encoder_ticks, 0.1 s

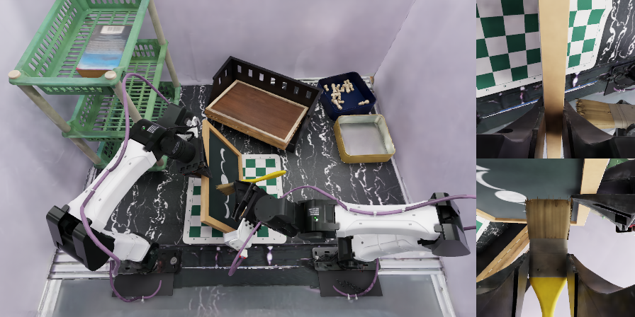R joints 83 64 47 -17 24 -86, 140 17 226, 50 71 -49, 11 51 85, 37. L joints -29 78 78 -67 16 -38, 203 114 212, 21 -43 -88, 4 -89 45, 14. Camera -183 15 948, 50 1 -86, -1 -100 -2
2993,2777,2585,1858,2318,1074,37,1715,2932,2931,1289,2234,1618,14

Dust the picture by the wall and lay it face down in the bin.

2993,2777,2585,1858,2318,1074,0,1713,2939,2935,1279,2220,1620,0
